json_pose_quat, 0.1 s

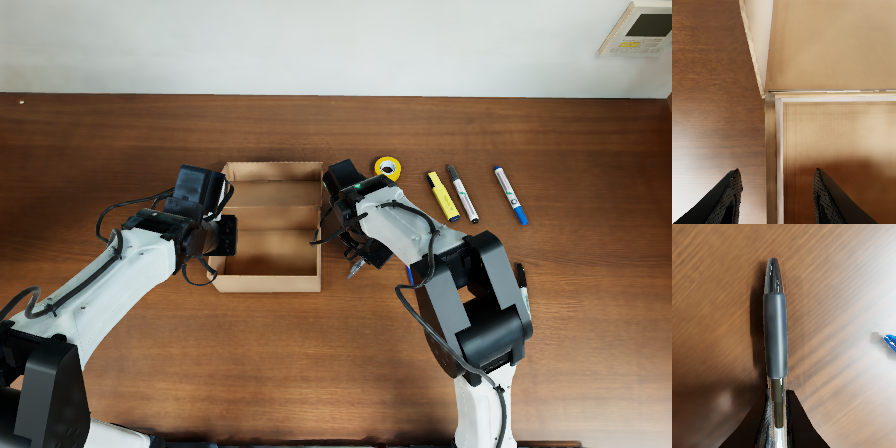R 373 -104 16, 11 -16 -98, -70 -72 4, 9. L 374 183 87, 42 4 -91, 3 -100 -2, 40. Camera 44 -31 835, 43 0 -90, 1 -100 1
{"right": {"position": [0.373, -0.104, 0.016], "rotation": [0.055, 0.923, -0.373, 0.082], "gripper": 0.009}, "left": {"position": [0.374, 0.183, 0.087], "rotation": [0.015, -0.977, -0.014, -0.214], "gripper": 0.040}}

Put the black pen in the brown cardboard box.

{"right": {"position": [0.377, -0.092, 0.056], "rotation": [0.031, 0.943, -0.316, 0.103], "gripper": 0.000}, "left": {"position": [0.376, 0.180, 0.122], "rotation": [-0.002, -0.975, -0.014, -0.221]}}
